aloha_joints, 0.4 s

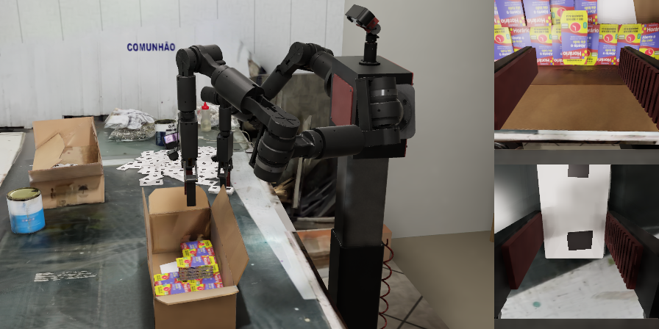R joints -68 67 86 -114 45 119 67, 383 -263 18, 1 1 -100, -32 -95 -1, 49. L joints 4 38 -36 -80 -92 109 -58, 515 390 267, 0 0 -100, 8 -100 0, 66. Camera 506 1777 862, -10 -93 -34, -99 10 0
[0.063, 0.672, -0.629, -1.400, -1.609, 1.903, -1.016, 0.77, -1.189, 1.173, 1.499, -1.984, 0.790, 2.076, 1.174, 0.57]

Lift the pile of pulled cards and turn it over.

[0.063, 0.672, -0.629, -1.400, -1.609, 1.903, -1.016, 0.80, -1.193, 1.174, 1.496, -1.983, 0.786, 2.071, 1.172, 0.47]
